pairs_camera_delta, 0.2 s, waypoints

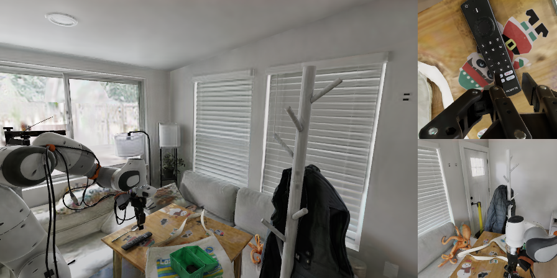R -343 434 1032, 1 99 15, -52 -12 85, 30. Camera 668, 3 -99 -15

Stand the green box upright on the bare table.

position x=+24 y=-8 z=-27 rotation rx=-0.2 ry=+8.9 rz=+3.4
